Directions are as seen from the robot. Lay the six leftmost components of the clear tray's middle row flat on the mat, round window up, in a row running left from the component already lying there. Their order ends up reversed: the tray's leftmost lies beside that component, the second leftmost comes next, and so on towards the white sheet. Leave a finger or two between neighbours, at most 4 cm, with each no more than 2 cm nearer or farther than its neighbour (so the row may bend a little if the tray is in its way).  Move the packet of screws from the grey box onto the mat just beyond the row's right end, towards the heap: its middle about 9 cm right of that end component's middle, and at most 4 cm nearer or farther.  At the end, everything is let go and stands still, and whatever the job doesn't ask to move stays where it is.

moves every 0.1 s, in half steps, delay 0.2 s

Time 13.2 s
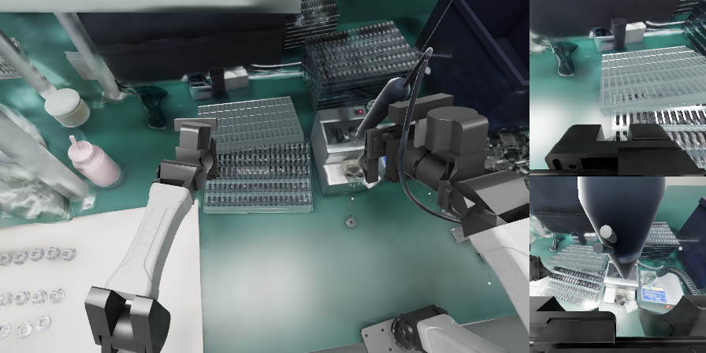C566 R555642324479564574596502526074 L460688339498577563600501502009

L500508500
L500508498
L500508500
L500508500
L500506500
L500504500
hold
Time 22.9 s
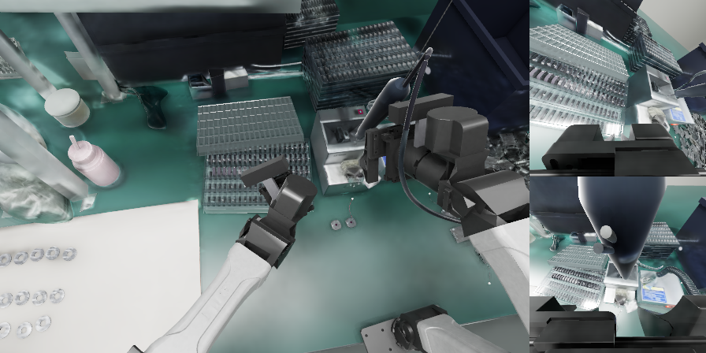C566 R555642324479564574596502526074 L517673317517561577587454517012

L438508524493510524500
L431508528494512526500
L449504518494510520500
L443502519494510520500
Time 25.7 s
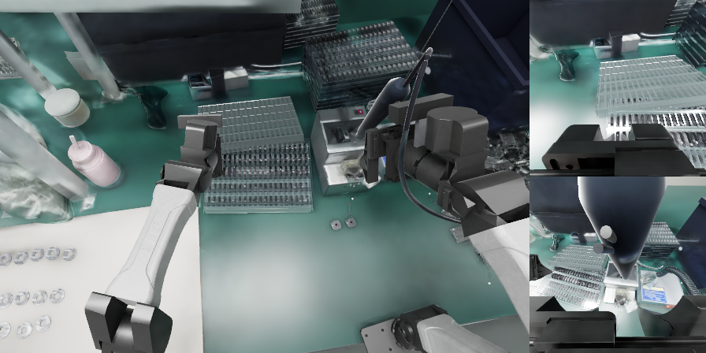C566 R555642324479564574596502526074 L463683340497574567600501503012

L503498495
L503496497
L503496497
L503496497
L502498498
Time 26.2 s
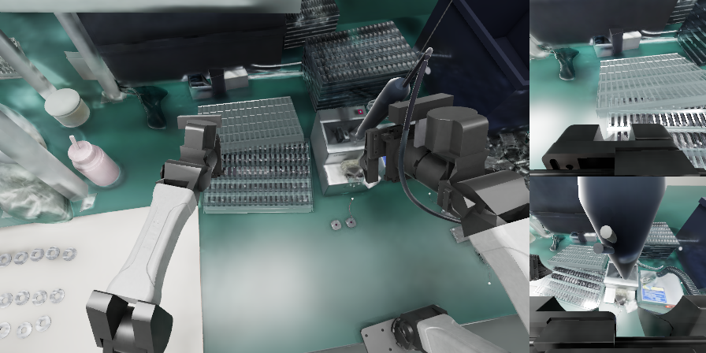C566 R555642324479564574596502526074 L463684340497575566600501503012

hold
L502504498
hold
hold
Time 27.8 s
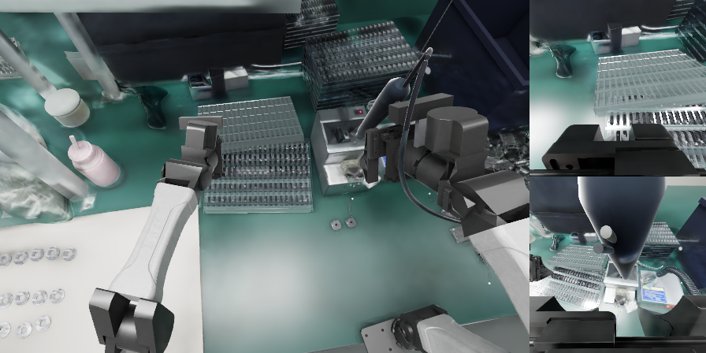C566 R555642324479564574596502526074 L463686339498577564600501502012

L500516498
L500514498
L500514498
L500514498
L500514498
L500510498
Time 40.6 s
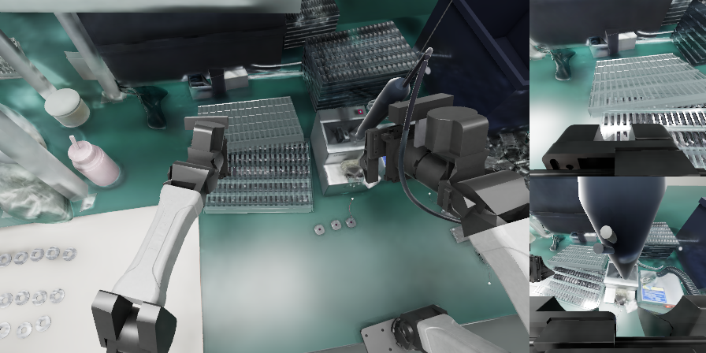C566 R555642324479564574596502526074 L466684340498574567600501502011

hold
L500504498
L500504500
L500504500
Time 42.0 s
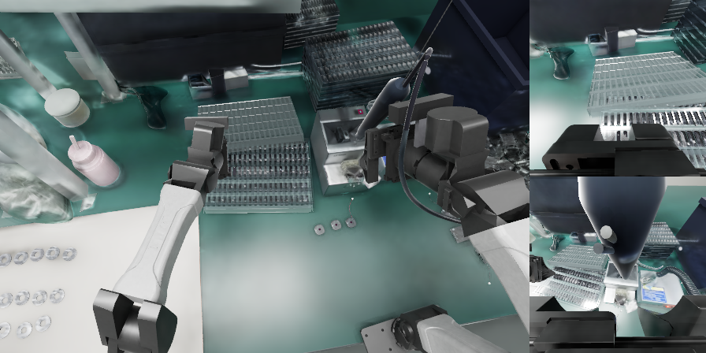C566 R555642324479564574596502526074 L466686339498575566600501502011

L502522498
L502518500
L502508500
hold
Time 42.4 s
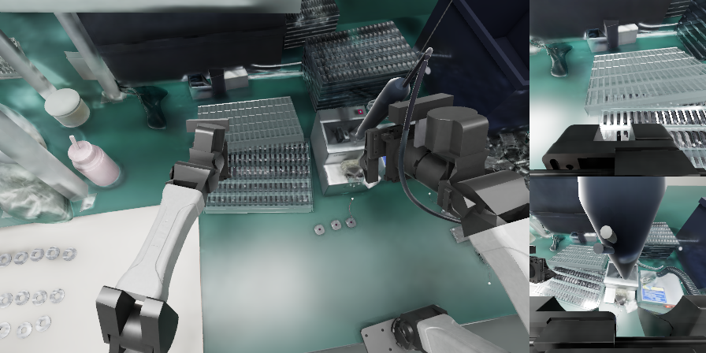C566 R555642324479564574596502526074 L466688339498576564600501502011

L502496502
L502496502
L502496502
L502496502
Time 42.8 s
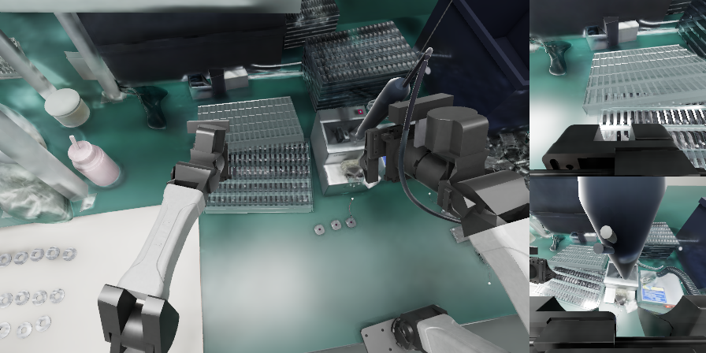C566 R555642324479564574596502526074 L466689339498577564600501502011

L502496502
hold
hold
hold
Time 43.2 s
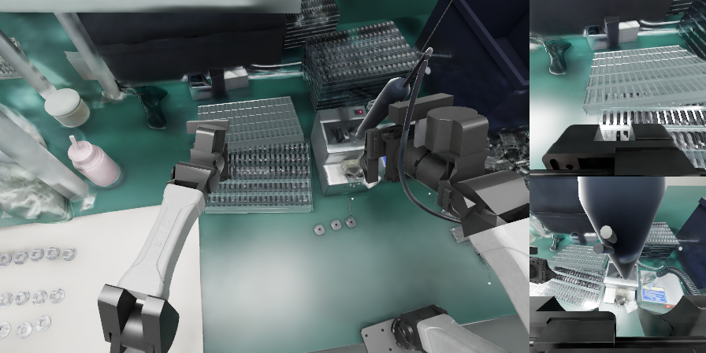C566 R555642324479564574596502526074 L466689339498577564600501503011

hold
hold
hold
L500500500500502502489
L500500498500504502489
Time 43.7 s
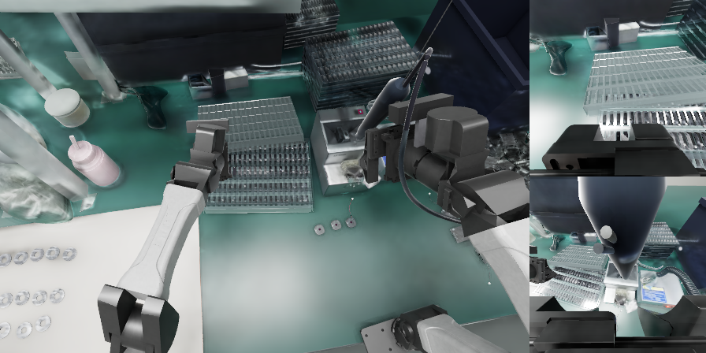C566 R555642324479564574596502526074 L466689339498577564600501503011

L500500498498504502495
L500500498500502502495
L500482500502502502495
L500464502506502501495
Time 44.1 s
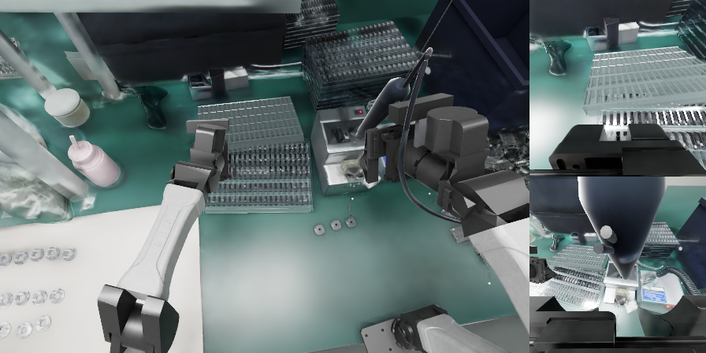C566 R555642324479564574596502526074 L466689339498577564600501503006

L500440502510502500495
L499414504516502498495
L502390502519500496495
L506368499525500494495
L532372487526498486495
L554390475524494480495
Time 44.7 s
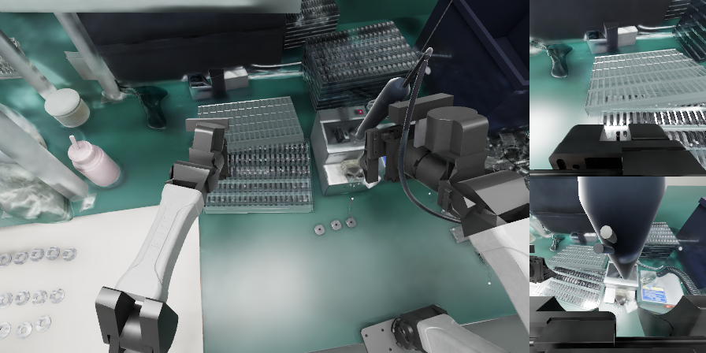C566 R555642324479564574596502526074 L466685339498575566600501502006

L562422474518494479495
L579454470513492476495
L585472468511492475495
L582478463510488473495
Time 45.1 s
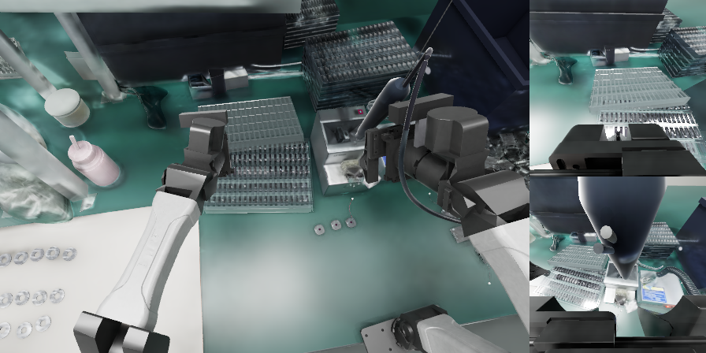C566 R555642324479564574596502526074 L472672336502569572600493503006

L579470461512486471495
L577458462515484468495
L576450464517484467495
L574450463517484465495
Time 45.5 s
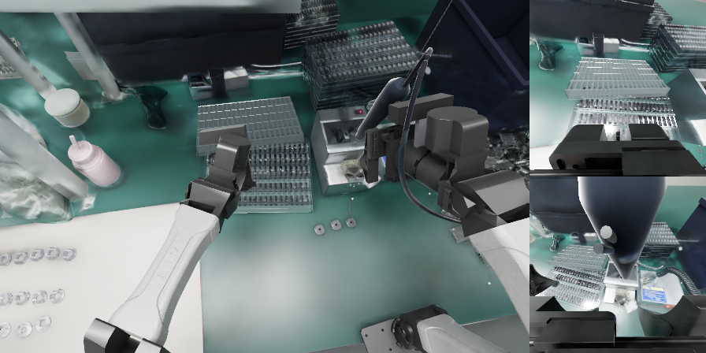C566 R555642324479564574596502526074 L486676329508570571598483506006

L573456461515484466495
L570464457513484466495
L567468454510484465495
L566472448508486465495
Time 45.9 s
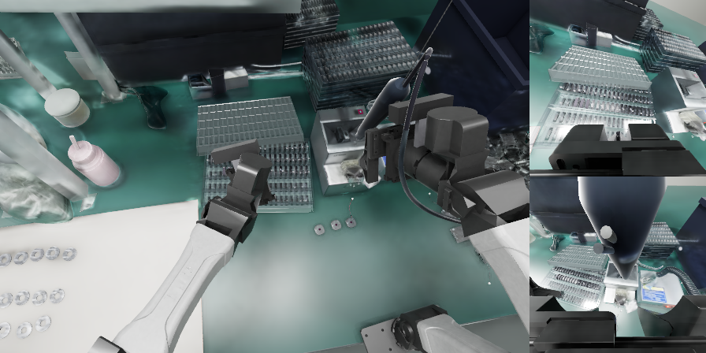C566 R555642324479564574596502526074 L497676321513568573595471510006

L564470448508486465495
L561470445508486465495
L559470443508484463495
L555474442508484463495
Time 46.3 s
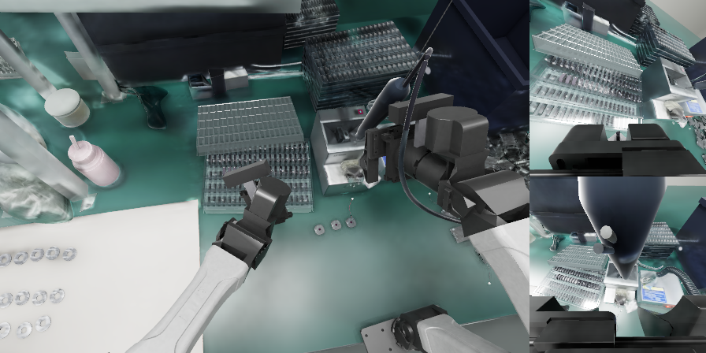C566 R555642324479564574596502526074 L508678311518567572590459515006

L550492452508486465495
L546508461507486468495
L539518473507486470495
L526524490509488477495
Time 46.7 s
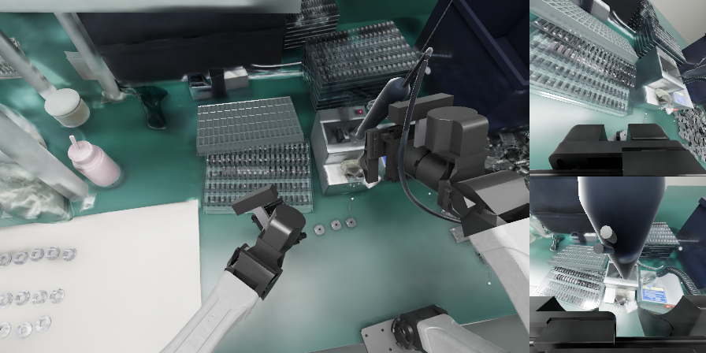C566 R555642324479564574596502526074 L517682300524565572584448519006

L518524508510490481495
L510524518509492488495
L506532519508494490495
L500536510505494495495
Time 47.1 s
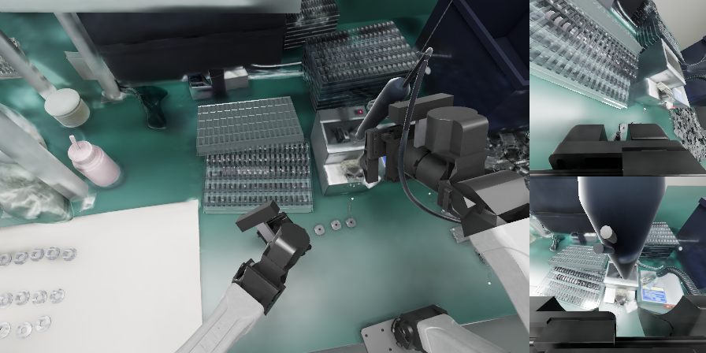C566 R555642324479564574596502526074 L521687297527562574578441521006

L497534507503496497495
L497526507
L496522509
L497524507
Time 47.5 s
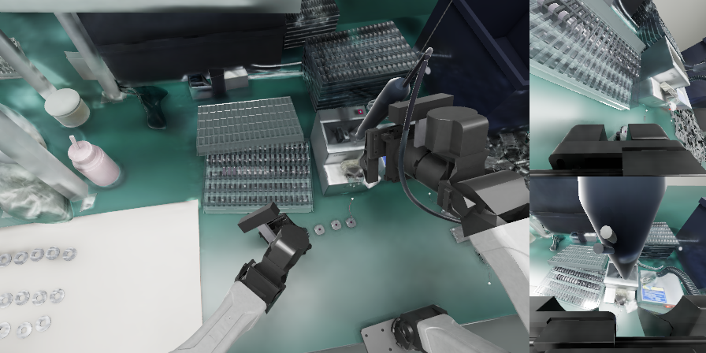C566 R555642324479564574596502526074 L522692298528561575577439521006

L497526503
L496530501
L494526499
L494520499
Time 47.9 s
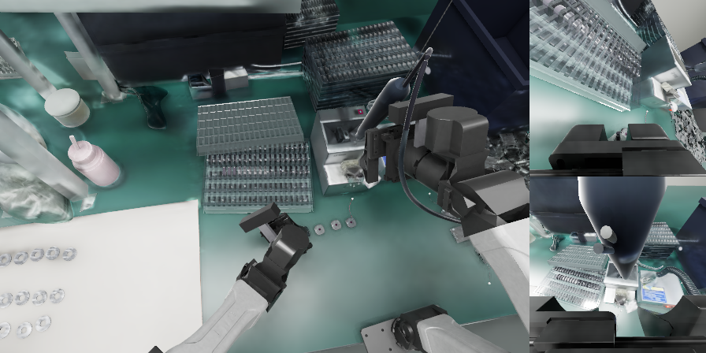C566 R555642324479564574596502526074 L523694299528559575576438520006

L494514499
L494510499
L496512499
L493512497
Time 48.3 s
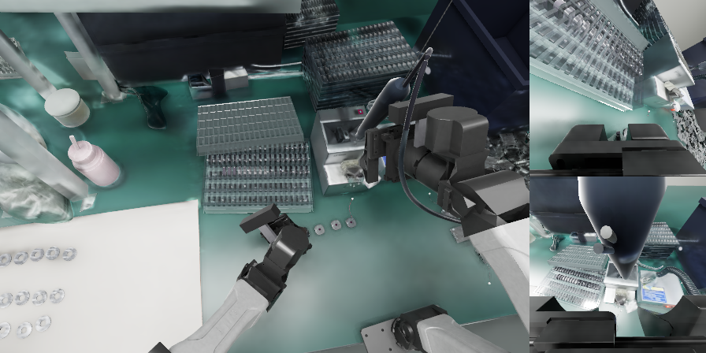C566 R555642324479564574596502526074 L523696299528559575576438520006

L496508499
L496504501
hold
hold
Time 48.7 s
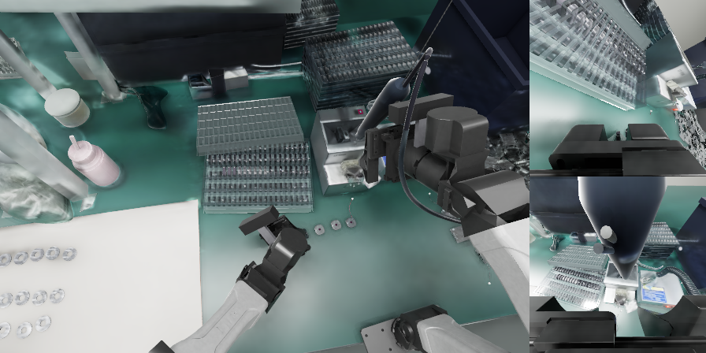C566 R555642324479564574596502526074 L522697299528560575576439520006

hold
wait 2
L500500500500500500514
L500500500500500500507
L500500500500500500506
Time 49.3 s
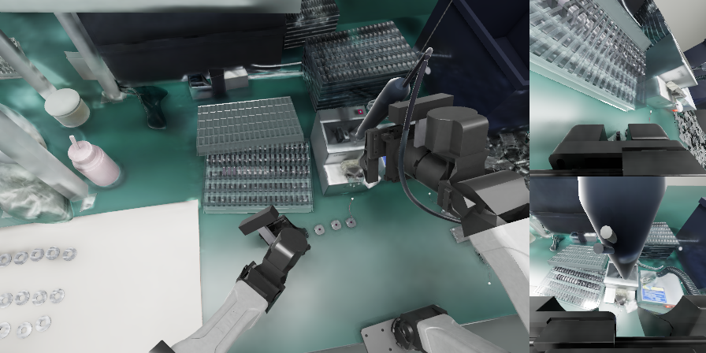C566 R555642324479564574596502526074 L522697299528559576576438521006

L500500500500500500494
hold
hold
hold
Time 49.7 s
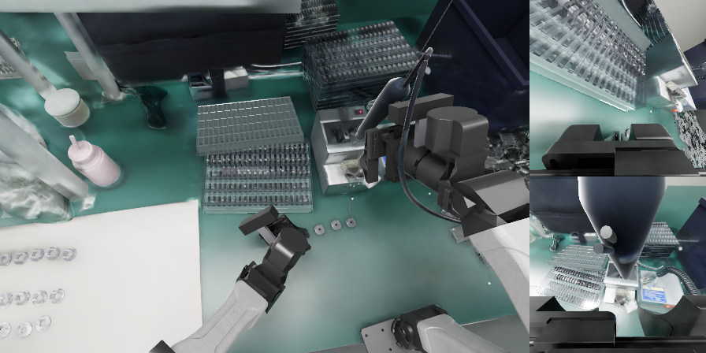C566 R555642324479564574596502526074 L522697299528559576576438521012

hold
L483474496
L467448489
L454406480
L451362472
L449346503504506509500
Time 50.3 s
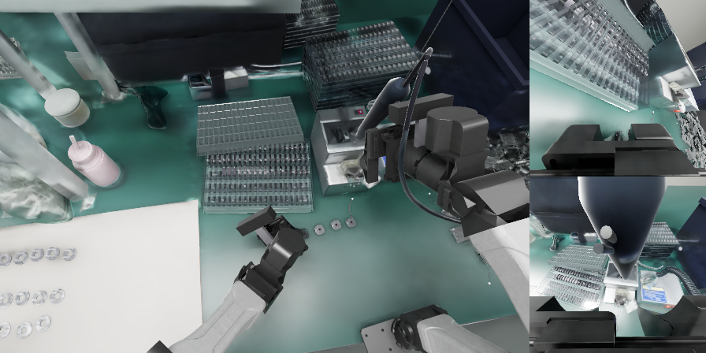C566 R555642324479564574596502526074 L519697298526561575576439523012

L446362531505510521500
L443416554501514533500
L439462557497514540500
L442502552491516543500
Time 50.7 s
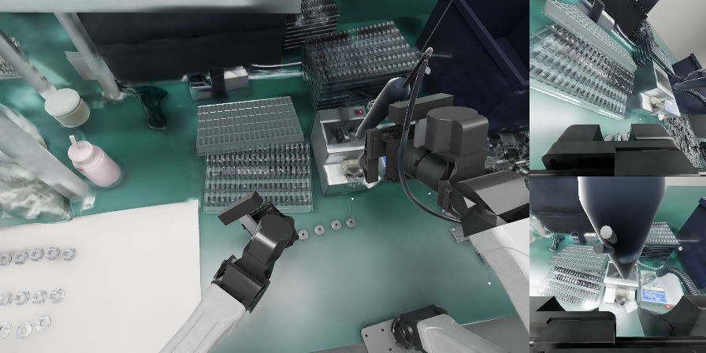C566 R555642324479564574596502526074 L511675303524557579577440520012

L463530525486516536500
L460532522486516536500
L453516529488518536500
L448498549494518536500
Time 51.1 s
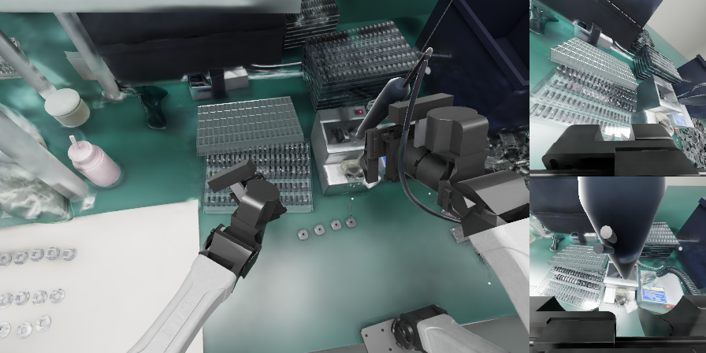C566 R555642324479564574596502526074 L504670314517558579585451518012

L456488541498514527500
L448494534496514528500
L446502531493516530500
L440506542492518535500
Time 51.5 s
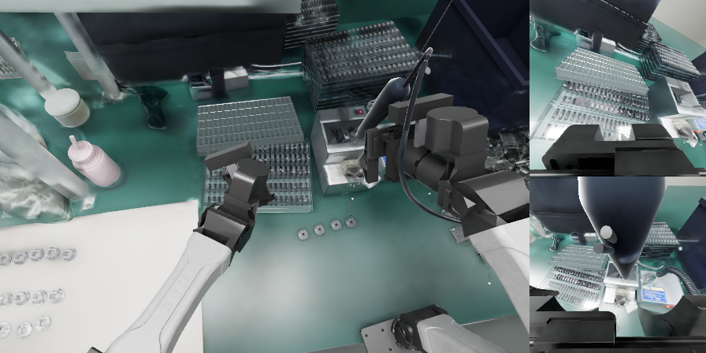C566 R555642324479564574596502526074 L495673322511563577593466515012

L451506530492516528500
L444508525490516529500
L439510522489516531500
L437508531489518531500
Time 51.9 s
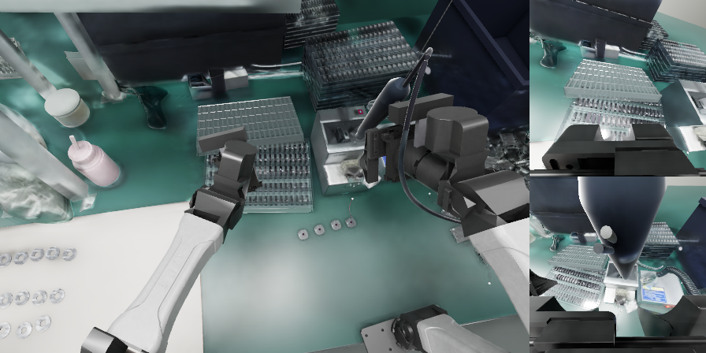C566 R555642324479564574596502526074 L486674330506565576597479511012

L446506523489514525500
L452516515486514522500
L464524506486512518500
L475528506487512515500
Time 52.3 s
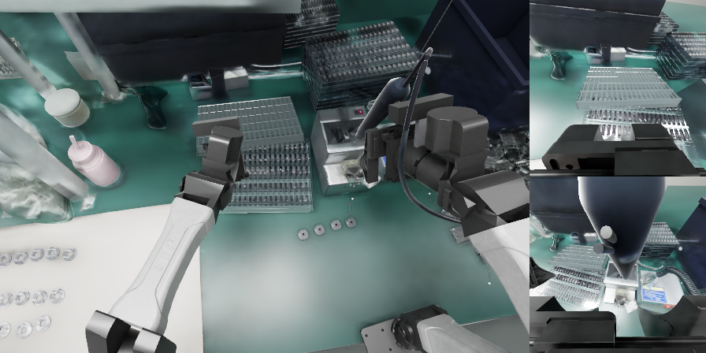C566 R555642324479564574596502526074 L477675336500568574599491508012

L478526503488512511500
L482520502490510509500
L486512501491508506500
L490506502495508503500
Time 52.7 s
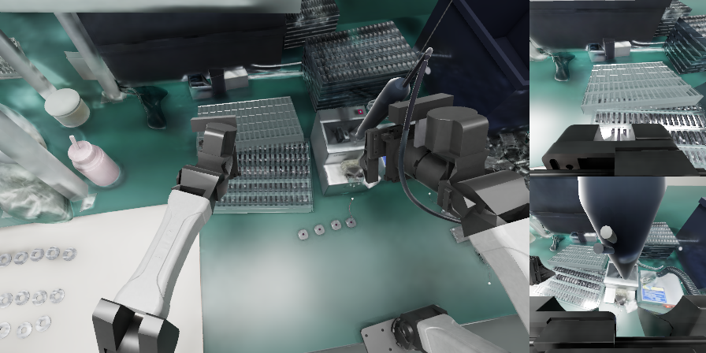C566 R555642324479564574596502526074 L472680338498571570600498505012

L496506501495506503500
L498508500494506501500
L497510503494506501500
L496510499494506501500
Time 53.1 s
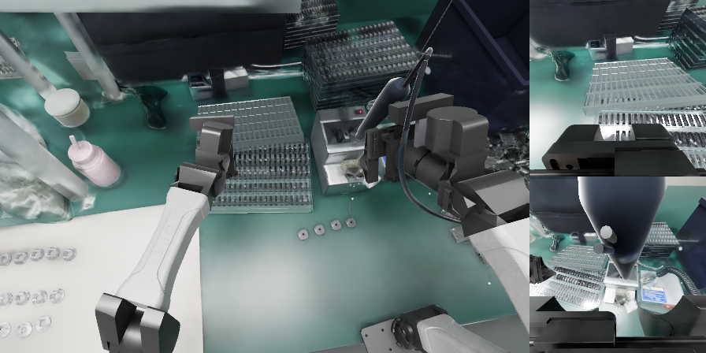C566 R555642324479564574596502526074 L470682340497572569600500504012

L495504497494506501500
L499496496496506501500
L502492498498506500500
L503492497
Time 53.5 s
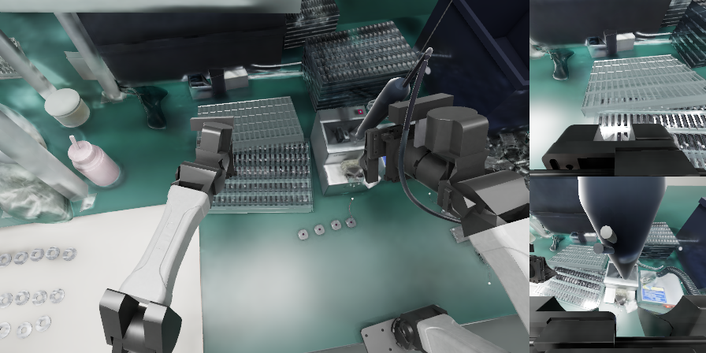C566 R555642324479564574596502526074 L469685340496573568600501504012

L503492497
L503492497
L502492498
hold
